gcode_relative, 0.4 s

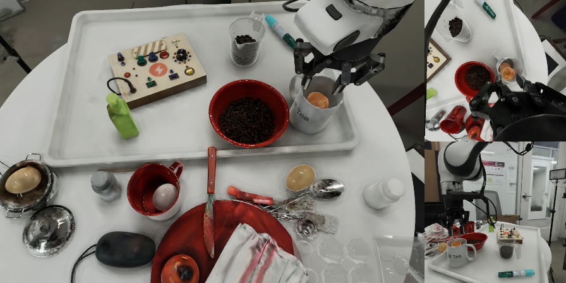R 674 164 134, -9 5 -99, 28 96 2, 48. Camera 994 -33 546, -45 0 -89, 1 100 0

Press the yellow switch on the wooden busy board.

G91 G1 X-24.4 Y-52.2 Z-5.1 A-0.1 B-5.5 C7.9 S48.1
